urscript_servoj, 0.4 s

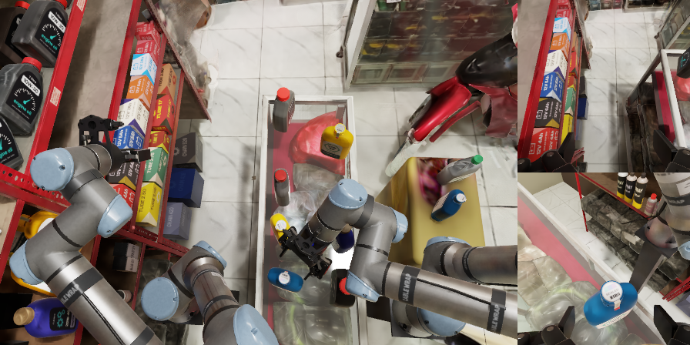R joints -18 -75 -130 -48 126 -61, 102 5 249, -48 41 -77, 66 75 -1, 88. L joints -44 -52 -110 -86 69 40, 370 444 435, 49 0 -87, 2 -100 1, 88. Camera 20 2 1246, 34 11 -93, 5 -99 -10
servoj([-0.3109, -1.3025, -2.2630, -0.8378, 2.1908, -1.0622]) # right
rq_move(0) # right
servoj([-0.7719, -0.9075, -1.9283, -1.5047, 1.2110, 0.7068]) # left
rq_move(0) # left

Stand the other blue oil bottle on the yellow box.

servoj([-0.2959, -1.3175, -2.2568, -0.8300, 2.2010, -1.0730]) # right
